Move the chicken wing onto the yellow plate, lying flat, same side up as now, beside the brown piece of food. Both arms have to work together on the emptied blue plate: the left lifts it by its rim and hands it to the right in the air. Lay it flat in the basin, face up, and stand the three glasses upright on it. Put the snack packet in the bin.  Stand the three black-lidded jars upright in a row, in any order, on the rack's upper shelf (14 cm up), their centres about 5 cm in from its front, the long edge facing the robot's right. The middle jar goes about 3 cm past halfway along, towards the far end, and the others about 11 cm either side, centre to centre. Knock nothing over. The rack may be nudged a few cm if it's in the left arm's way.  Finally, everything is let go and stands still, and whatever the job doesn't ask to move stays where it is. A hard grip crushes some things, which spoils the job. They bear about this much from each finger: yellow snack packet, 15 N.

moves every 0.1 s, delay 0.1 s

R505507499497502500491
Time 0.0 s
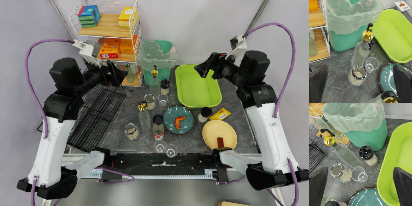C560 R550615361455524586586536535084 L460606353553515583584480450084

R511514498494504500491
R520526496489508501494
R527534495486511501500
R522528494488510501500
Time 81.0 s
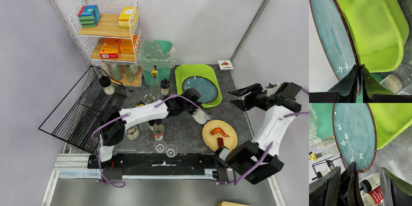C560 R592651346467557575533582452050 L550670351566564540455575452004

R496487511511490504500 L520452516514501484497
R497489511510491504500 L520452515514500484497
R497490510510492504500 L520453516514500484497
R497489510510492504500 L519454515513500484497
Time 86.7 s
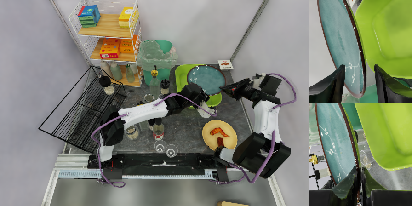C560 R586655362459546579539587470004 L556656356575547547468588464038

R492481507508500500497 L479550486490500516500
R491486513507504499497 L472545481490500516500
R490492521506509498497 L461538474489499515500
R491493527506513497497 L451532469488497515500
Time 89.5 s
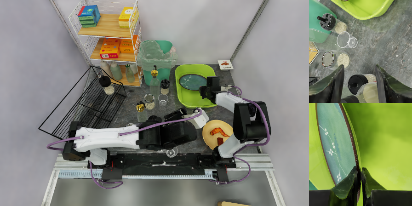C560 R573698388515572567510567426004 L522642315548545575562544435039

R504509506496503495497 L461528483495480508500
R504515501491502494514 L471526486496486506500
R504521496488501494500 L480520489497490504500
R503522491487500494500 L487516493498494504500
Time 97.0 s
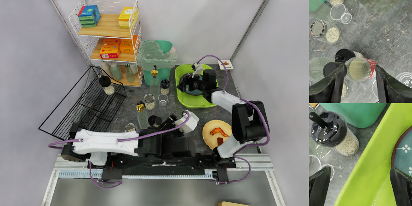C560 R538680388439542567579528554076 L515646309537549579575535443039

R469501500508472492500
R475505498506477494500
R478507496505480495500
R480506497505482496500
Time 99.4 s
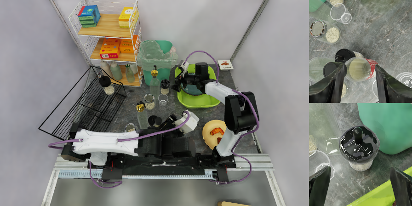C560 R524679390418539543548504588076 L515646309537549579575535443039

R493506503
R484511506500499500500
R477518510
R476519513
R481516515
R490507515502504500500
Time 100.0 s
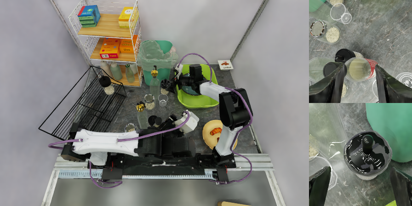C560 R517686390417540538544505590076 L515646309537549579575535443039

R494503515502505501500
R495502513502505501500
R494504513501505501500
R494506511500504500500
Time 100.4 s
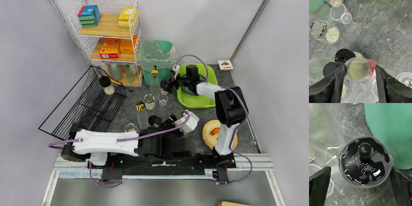C560 R514688393417539539544504590076 L515646309537549579575535443039

R495504510500504500500
R497503510501505500500
R497503510501505500500
R497504510501505501500
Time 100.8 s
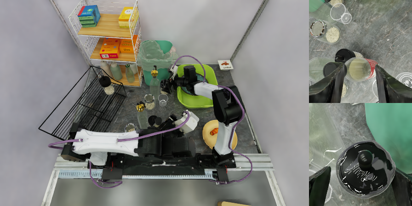C560 R511690394417539539544504590076 L515646309537549579575535443039

R498503509500505501500
R500501508500505501500
R501498508500504500500
R502497507500504500500
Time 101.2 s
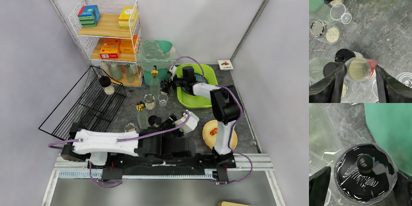C560 R510692394417539539544504590076 L515646309537549579575535443039

R502498507500504500500
R502500505500504500500
R502501504499504500500
R502501503
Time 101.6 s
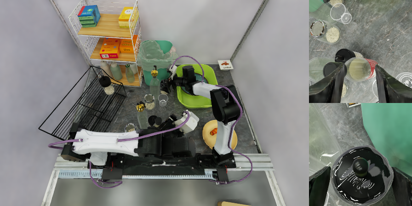C560 R510691396417539541545503589076 L515646309537549579575535443039

hold
hold
hold
hold
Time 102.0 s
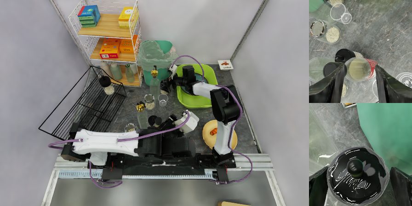C560 R511691396418539543547504588076 L515646309537549579575535443039

R500501498
R500502498
R500502498
R500502498
R500502498
R500502498
R500502498
R500502498
R500502498
R500502498
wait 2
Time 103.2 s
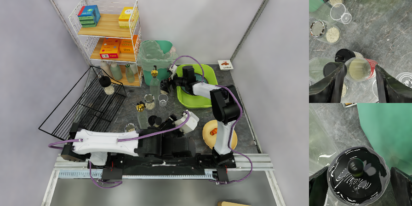C560 R511691396418539542547504588076 L515646309537549579575535443039

hold
hold
R500499500501500500460
R500499500501499500460
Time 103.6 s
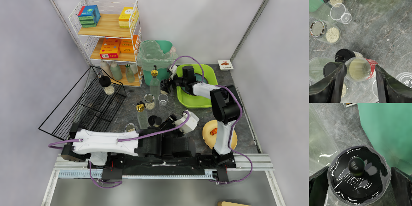C560 R511692396418539542547504588065 L515646309537549579575535443039

R500499501501500500460
R500499500500500500460
R500499500500500500460
R500499500500500500460
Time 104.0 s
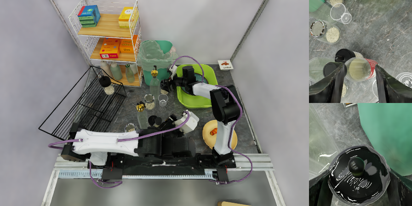C560 R511692396418539542547504588061 L515646309537549579575535443039

R504483499502499501490
R508467499504499502490
R517444494505499502490
R524422489506498502490
R521424492508498503490
R522413490510498504490
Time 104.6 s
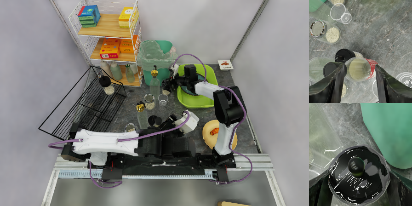C560 R514686393419541542548506587061 L515646309537549579575535443039

R520412487509497503490
R514430488507497502490
R512420484508497503490
R509413478508497504490
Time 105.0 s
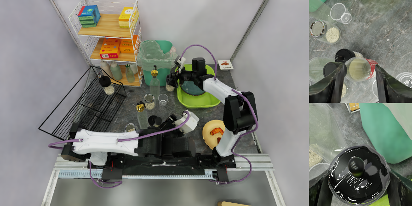C560 R520669390419539543549504587061 L515646309537549579575535443039

R506426481507497503490
R498421475509497504490
R490421469509498505490
R482432461507498505490
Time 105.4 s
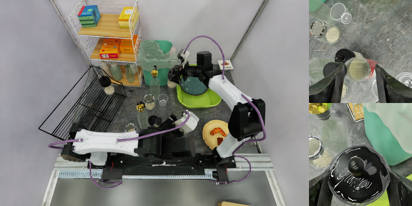C560 R521656385418538543548503588061 L515646309537549579575535443039

R476438458507499505490
R483449471507500505490
R494472475505502504490
R503495477502503502490
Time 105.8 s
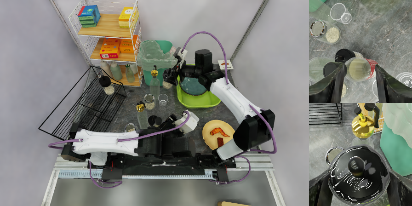C560 R513644374415533540543501590061 L515646309537549579575535443039

R509514476501504500490
R510516477503503500490
R508511479507502502490
R504506481510501503490
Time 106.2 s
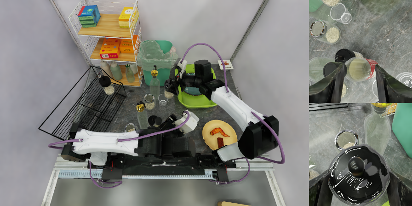C560 R516656365417540539545507589061 L515646309537549579575535443039

R499504481511501504490
R495504481511501504490
R495494489511501505490
R495496492511502505490
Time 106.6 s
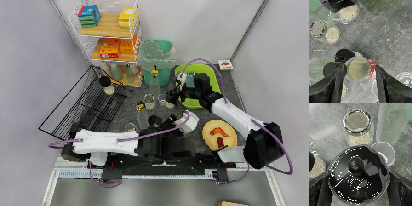C560 R516669354417542537544507590061 L515646309537549579575535443039

R495499495511503506490
R495508490511502506490
R495500494509502505490
R496500500510502506490
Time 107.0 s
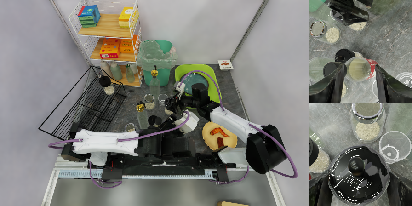C560 R515678349418542537544506590061 L515646309537549579575535443039

R495498506511503506490
R496500506511502506490
R496505506509502505490
R495503511509502505490
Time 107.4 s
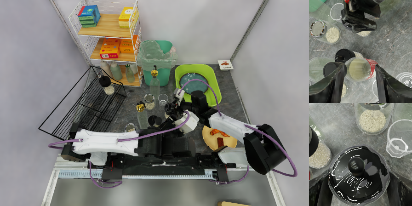C560 R516685346417541539544505590061 L515646309537549579575535443039

R495499512508502505490
R495497512507502505490
R495493511507502505490
R495492511507502505490
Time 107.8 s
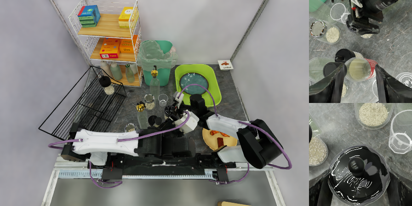C560 R516691346418541539545504589061 L515646309537549579575535443039

R497493509506502504490
R498494507504501503490
R499495506503501502490
R500498504501501501490
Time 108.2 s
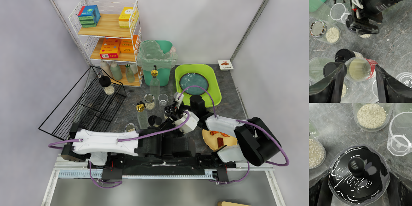C560 R515692347417538540545503589061 L515646309537549579575535443039

R501501503500502500490
R501502502
R501502502
R501502502
R501502502
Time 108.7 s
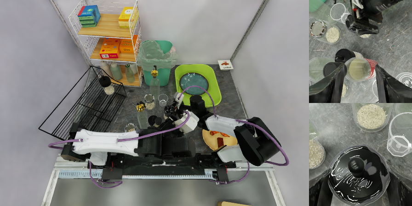C560 R515692347417538541545503589061 L515646309537549579575535443039

R501502502
R501502502
R501502502
R501502501
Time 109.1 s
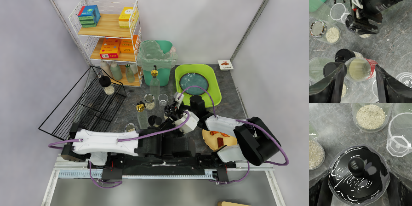C560 R515692347417538541546503589061 L515646309537549579575535443039

R501502500
R501502500
R501502500
R501502500
hold
hold
R501502500
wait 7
R498491503503499501490
R495481507507499504490
R495481507506499504523
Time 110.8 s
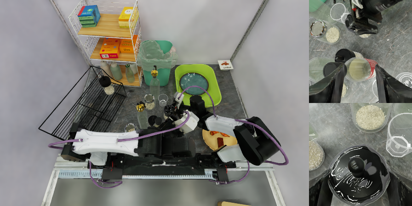C560 R515692347417537542546503589061 L515646309537549579575535443039

R495481507506499503523
R495481507506499503522
R495481506506498504500
R495481506506498504500
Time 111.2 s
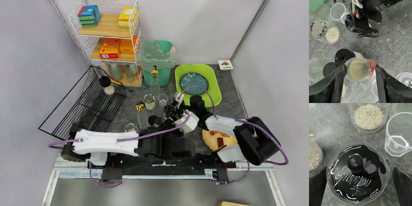C560 R515692347418538543547503588083 L515646309537549579575535443039

R494481506506498504500
R494481505506498504500
R500475501506498503500
R508470497505498503500
R518466491504497501500
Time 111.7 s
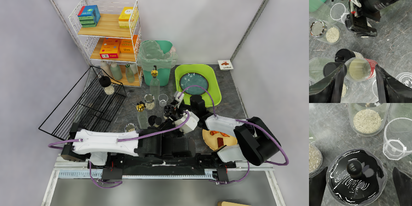C560 R515687348417534543546500589083 L515646309537549579575535443039

R526468487501497499500
R535481486499493497500
R540495484496488495500
R530509485493489495500
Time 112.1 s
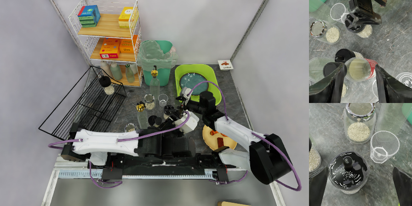C560 R523676349416529546546494589083 L515646309537549579575535443039

R527511489492487495500 L500503505498498500540
R526506493493485496500 L501505510497496499540
R528502499495485497500 L502506512496495499532
R533502502495485497500 L504510519493491498506
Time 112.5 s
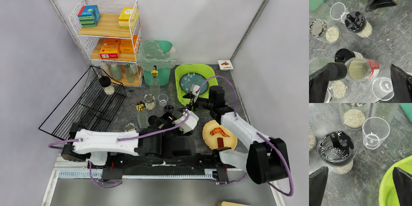C560 R536674353415534540540492591083 L515646310536550579576533444080

R531506496493483498500 L507514523491488497500
R524506491492484499500 L508517520491489498500
R523506489492486500500 L507522523489487498500
R519505484492486501500 L507524525487486497500
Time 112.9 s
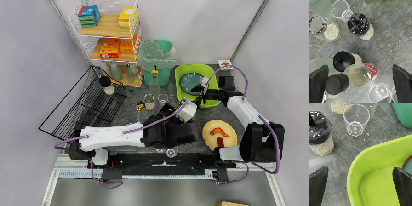C560 R547674359414540532530489595083 L516648318528555579583526452082

R516502485492488504500 L507525530485483496500
R514500485493492507500 L505529533484481496500
R504501480492494508500 L504533530484481496500
R496498479492495507500 L502536527484481495500
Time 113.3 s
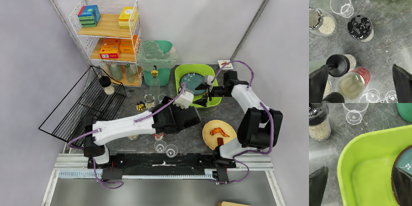C560 R554674361413541526523489597083 L518653328518562576592517464082

R493496482493496507500 L501537526483480495500
R493496485493498507500 L500535524484481494500
R493497486493498507500 L501528517487486496500
R494498487492499507500 L499526512489488497500
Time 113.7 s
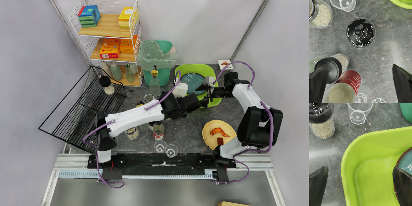C560 R554674359411540523520488597083 L517661338508571570598508481082

R495499488492499506500 L500522509490490497500
R496500491493500504500 L501522509491491497500
R498500494495500502500 L500520507492493499500
R500500497 L499519507493493499500
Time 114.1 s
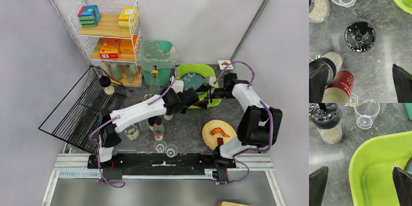C560 R552674357409537520520495598083 L517667343504577564600502492082

R500500498 L500516505494494499500
L500516505495494499500
L500516506495494500500
L500514505495496501500
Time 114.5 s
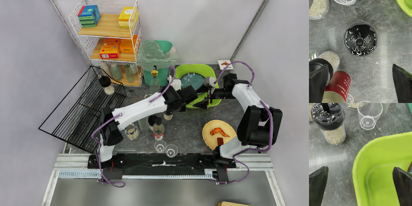C560 R552674356409537520520496598083 L517669344502579561600499497082

L500515505495496501500
L498515505495495501500
L498513503496496501500
L498511502497497501500
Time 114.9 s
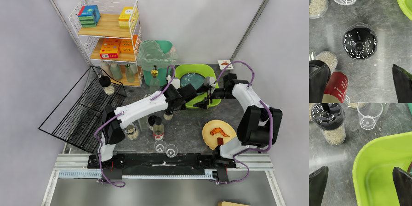C560 R552674356409537520520496598083 L517671346501580560600498500082

L499510500497499502500
L499509500497499502500
L499509500497499502500
L499509500498499502500
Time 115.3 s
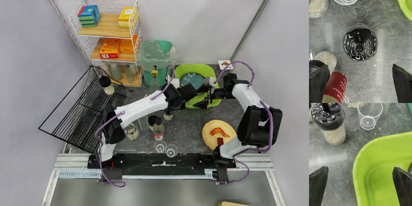C560 R552674356409537520520497598083 L517671346501581559600498502082

L499509500498499502500
L499506500
L499504500
hold
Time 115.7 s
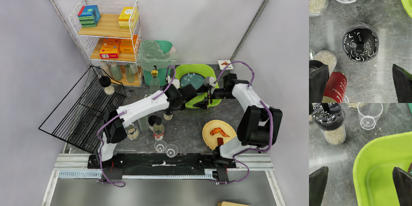C560 R552674356409537520520497598083 L517673346499582558600499502082

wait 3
L500509503
L500520506
L500532509
L500538510
